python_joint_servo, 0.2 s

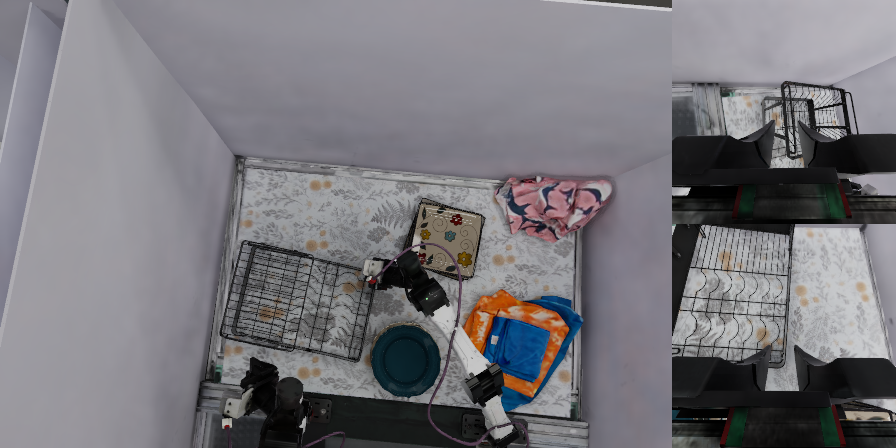R joints 37 139 128 -31 -40 -32, 437 137 132, 8 85 -52, 100 -6 5, 36. L joints -2 55 86 -85 -54 -77, 162 416 340, 38 79 -47, 88 -16 44, 36. Camera 364 219 1533, 15 2 -99, 10 -100 0
right.servo_j([0.638, 2.427, 2.234, -0.539, -0.696, -0.566])
right.gripper.move(0.036)
left.servo_j([-0.042, 0.952, 1.507, -1.481, -0.937, -1.338])
left.gripper.move(0.036)

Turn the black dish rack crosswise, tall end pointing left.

finish()
